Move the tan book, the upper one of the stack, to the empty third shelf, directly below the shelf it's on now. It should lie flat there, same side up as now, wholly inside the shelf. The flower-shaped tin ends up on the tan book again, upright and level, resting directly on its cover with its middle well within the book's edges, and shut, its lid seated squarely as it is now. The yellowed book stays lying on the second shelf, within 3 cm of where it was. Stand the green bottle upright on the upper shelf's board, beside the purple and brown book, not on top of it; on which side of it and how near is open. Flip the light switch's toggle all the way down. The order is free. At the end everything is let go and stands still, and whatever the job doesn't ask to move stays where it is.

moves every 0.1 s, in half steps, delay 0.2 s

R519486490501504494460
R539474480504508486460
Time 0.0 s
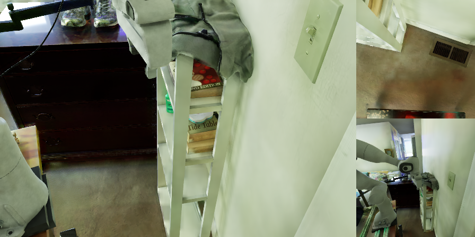C541 R481583387498600500542501409079e377495340

R579448461507514475460
R609428442508520465461
R634410425509524457482
R646402418510528451500
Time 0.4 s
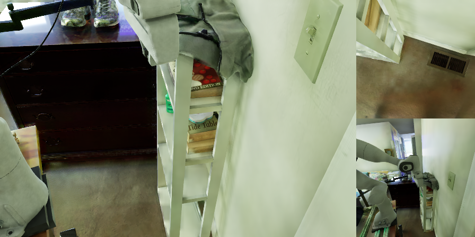C541 R487579385506600503538501408009e377495341

R653400417510528451500
R658402420510528451500
R651414427507528457500
R647424432507526460500
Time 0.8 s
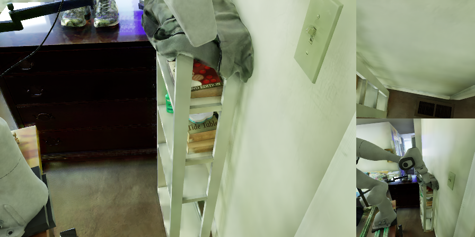C541 R508562373534594508525499403000e377495343

R621448450503522472500
R595464463502518480500
R563486479501512490500
R538496488499508494500
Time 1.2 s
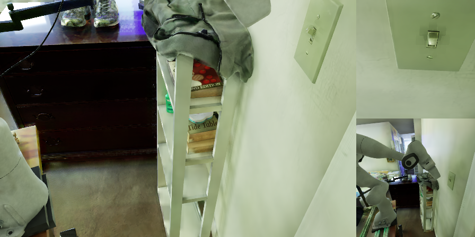C541 R527549364554584508514500401000e383492345

R521504492
R513504493
R511506493
R509506493
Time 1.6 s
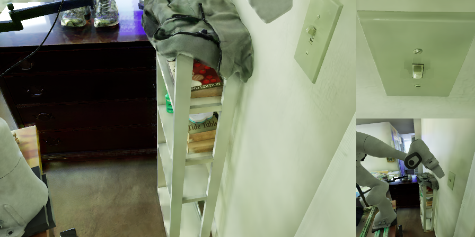C541 R532547363557582507512500401000e387491347

R509506495
R508506497
R506504499
R504500500
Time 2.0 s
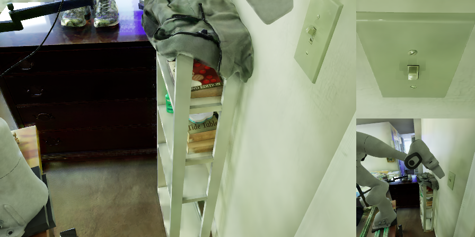C541 R532548362557582506510500401000e388491347

hold
hold
hold
hold
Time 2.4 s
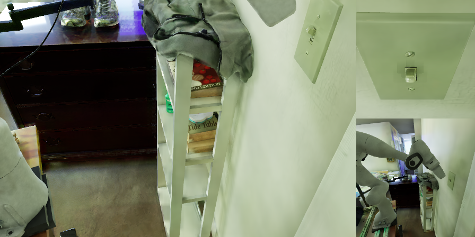C541 R533548362557582505510499400000e389490347

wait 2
R518504502
R538506504
R564510507
R583514510
R581518511
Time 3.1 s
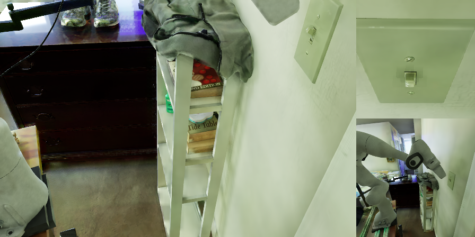C541 R535548362557582505509499400000e391490347

R571520510
R551518510
R535512510
R519504508506498501500
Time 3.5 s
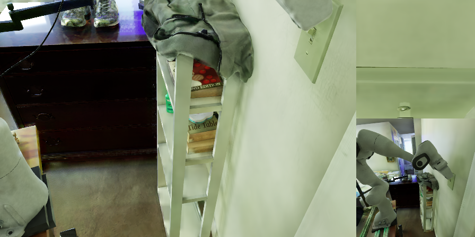C541 R545551362557582503509497400000e401488350

R509498507506498501500
R503496506506498501500
R501496508506498501500
R501498508506498501500
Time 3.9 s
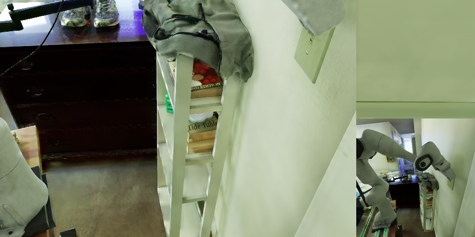C541 R548552362557582503509497400000e406488351

R501498508506498501500
R499506506506498501500
R500512504
R496520500
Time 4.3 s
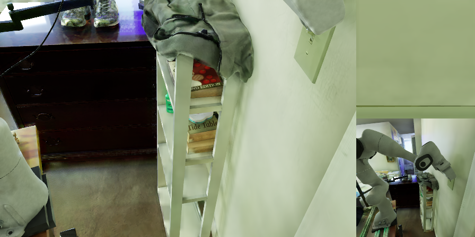C541 R548552363557582504509499400000e406488350

R492526499
R490530499
R488532499
R500500500500500500500
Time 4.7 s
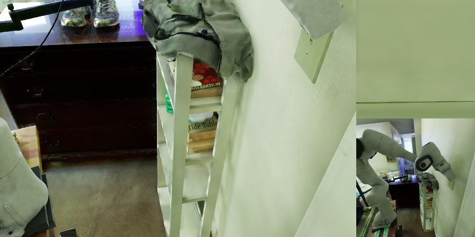C541 R548553363556582505508500400000e406488350

hold
hold
hold
hold
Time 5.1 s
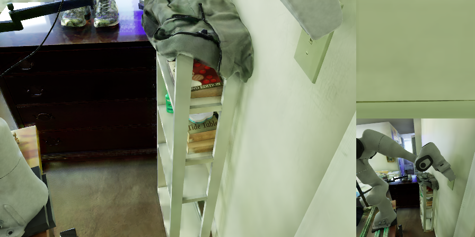C541 R548553363557582505508500400000e406488350

hold
R494502499500498500500
R490502499500496500500
R488506499
R488510499
R486518498
R484524498
R482530498
R480536498
R482534498
R486530498
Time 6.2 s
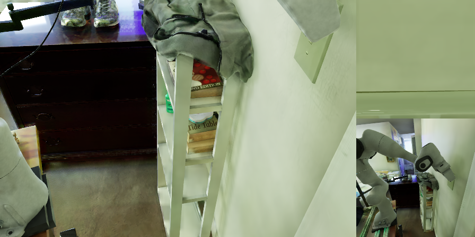C541 R547554363556583505508500400000e406488350

R464512496
R444498494
R426488491
R413478490498496496500
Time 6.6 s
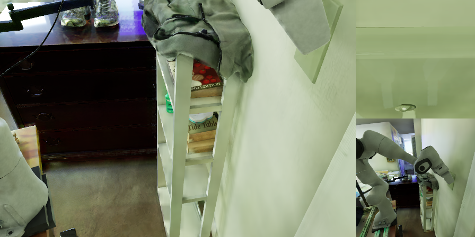C541 R545559363555583505508501400000e405488350

R423480489498496496500
R437484491
R455492491496496498500
R467498490494498497500
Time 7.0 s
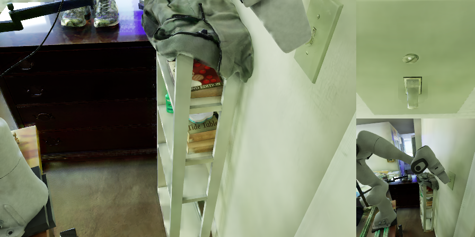C541 R539557363556583506509502400000e399489348

R475500491494498499500
R477500491494498499500
R479496492494498497500
R483494494
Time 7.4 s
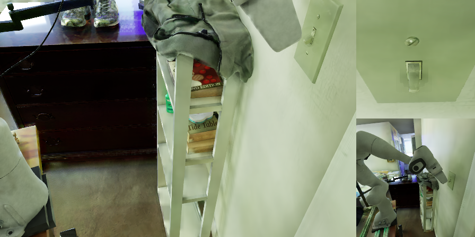C541 R537556363556583507509502400000e396489348

R488494497
R494498499
hold
R504502500
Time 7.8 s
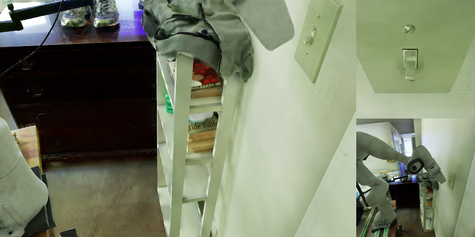C541 R534556362557582505510500400000e393490348

R506502501
R506502501
R506502501
R506502501
R506502501
R506502501
R506502501
R487502507492490501540
R468502512486482502540
R430506528471464505534
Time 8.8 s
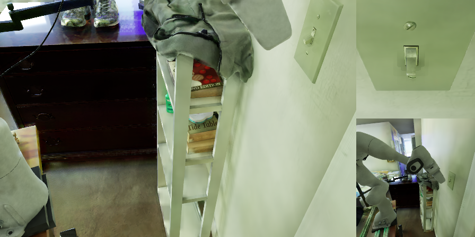C541 R534556362557582505510499401005e392490347

R393504540461450508512
R355504556453432509500
R327502567447420510500
R318504578445410510500
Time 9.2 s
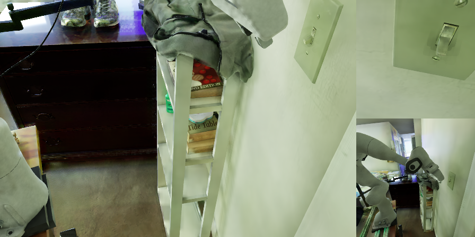C541 R528558366553585502529484406042e388491347

R317510582445406508500
R331518585447402508500
R343526586449402508500
R360532593449400508500
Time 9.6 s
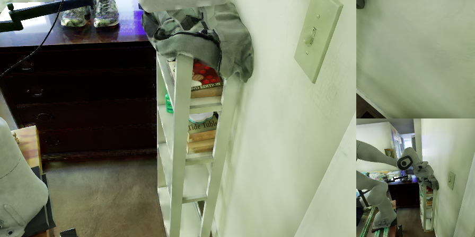C541 R505559377547588498568462437042e371498339

R372536596451398508500
R388544602451398506500
R397550605451398506500
R411558608451398504500
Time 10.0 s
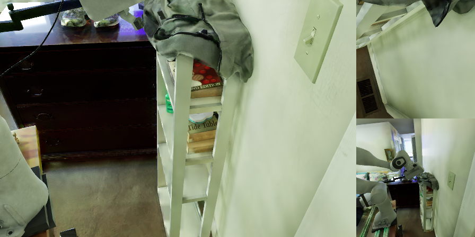C541 R485564392544590497589455491042e365505327

R423564612449396504500
R438576618450396500500
R451588627450396498500
R462606633448398494500
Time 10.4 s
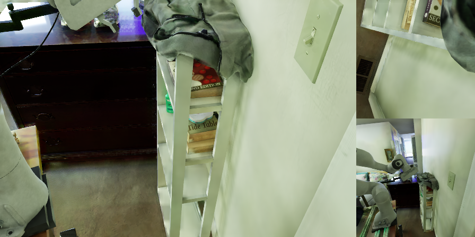C541 R472571408546589497578461549042e372504321

R468620635447400490500
R471638630448402482500e617426669
R473650626450404476500e619440691
R465664607460410467500
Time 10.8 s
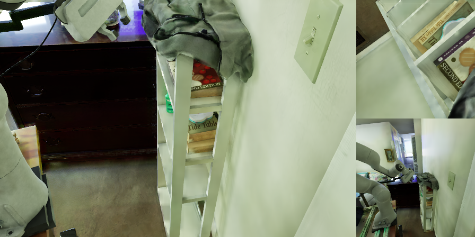C541 R466585425554584501537475590042e385495331

R458676588468418460500
R447666558483432458500e620498677
R435658539495438457500e615512658
R439628525504452464500e592518627
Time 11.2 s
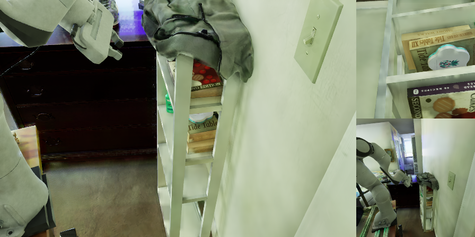C541 R461606437568573510489496599042e398489354

R442598517509464473500e570520605
R458560515508480485500
R479526512507492493500
R493504511506498497500
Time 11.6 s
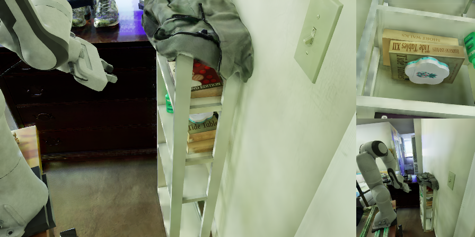C541 R453624439575561527464502593042e410490371

R501494510508502497500
R501492510508502497500
R501492510508502497500
R499494508506502497500
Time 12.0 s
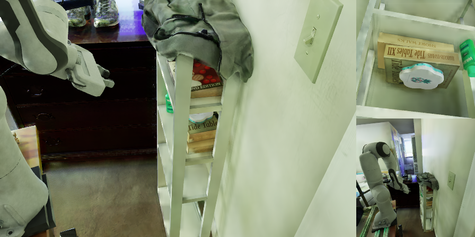C541 R451627439575560529462503592042e412491375

R499496506
hold
hold
hold
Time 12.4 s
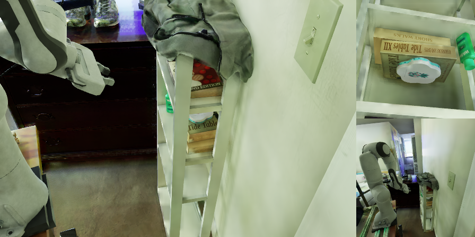C541 R451626440576557531462500593042e412491375

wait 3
R510522515500500498500
R518540534503500492500
R534580568506500487500
R545618596506500483500
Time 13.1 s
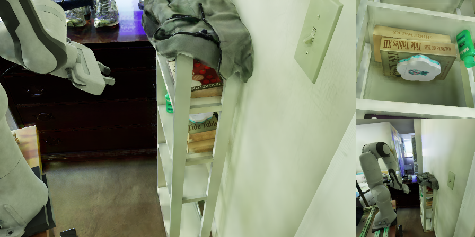C541 R452626441577556531463500593042e414492377

R555654617506500481500
R559678630505502478500
R565690634505504478500
R565688634507504477500
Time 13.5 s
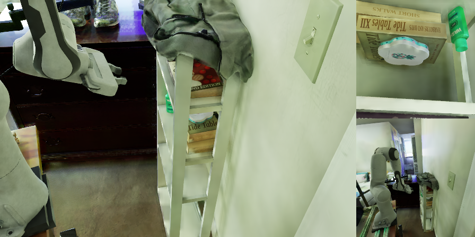C541 R459635453583543535461500592042e425502394

R563672630507502475500
R562656626509502475500
R548620604506502481500
R539590583506502485500
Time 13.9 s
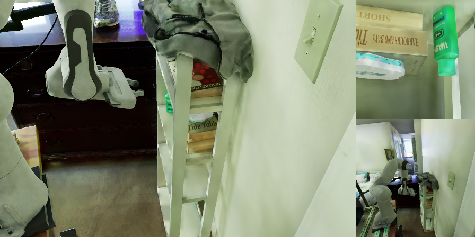C541 R468659471588531536462502592042e437529417

R524550555503500490500
R514522534501500494500
R508502519
R505494513
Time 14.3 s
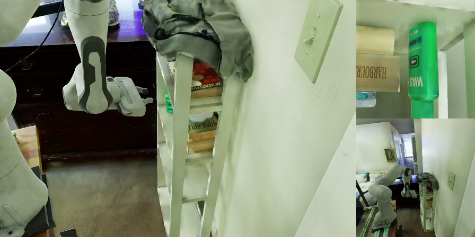C541 R473674482590523536463501593042e439548426

R503494510
R503494508
R501494506
R502496504
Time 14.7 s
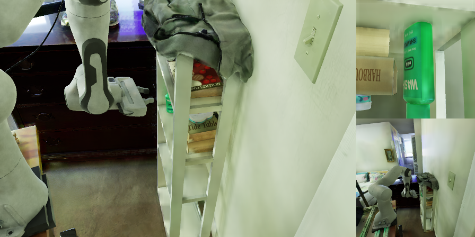C541 R474674483591522536463500593042e439549426

R500498502
hold
hold
hold
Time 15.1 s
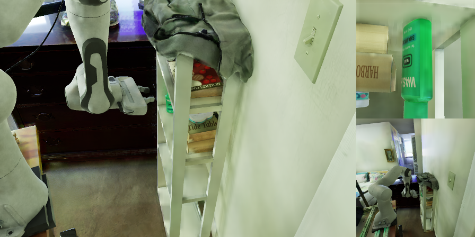C541 R474674484591521536462502593042e439549426

R513508506505500491500
R527516511510500479500
R550526520513500471500
R567540526516500468500
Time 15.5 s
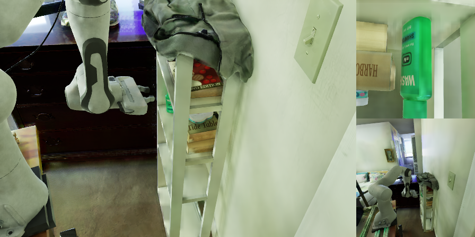C541 R475673484591520537462502593042e439550426

R569542526513500477500
R567536528512500485500
R554524524509500493500
R542514523508500497500
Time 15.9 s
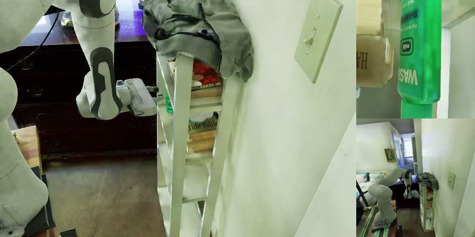C541 R484675487592506538462504592042e439558428

R532510518506500501500
R530512516
R523514509
R516516504
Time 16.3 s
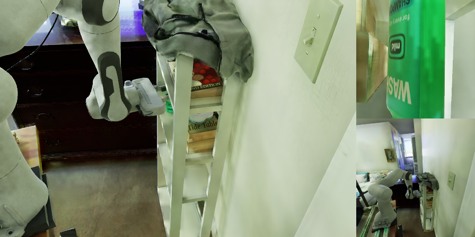C541 R490676491592502538462503592042e439562428

R510518499
R508518497
R506516497
R506510497
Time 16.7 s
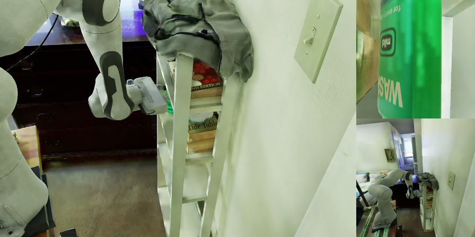C541 R491676492592502538462502592042e440563428

R504504498
hold
hold
R498496500
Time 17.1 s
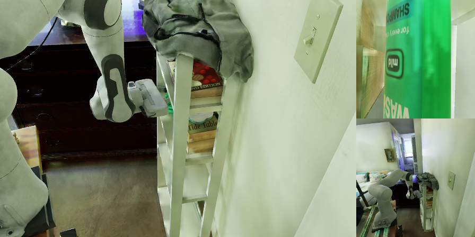C541 R492678492593503538462502593042e440565428

hold
hold
hold
hold
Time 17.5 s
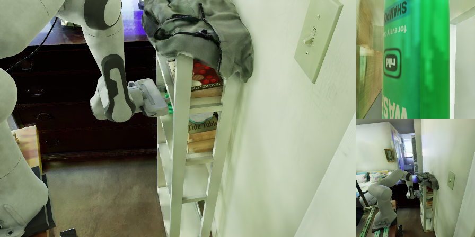C541 R492678492593503538462501593042e440565428

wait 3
R498496500500500500495
R498496500500500500495
R498496500500500500491
R498496500500500500491
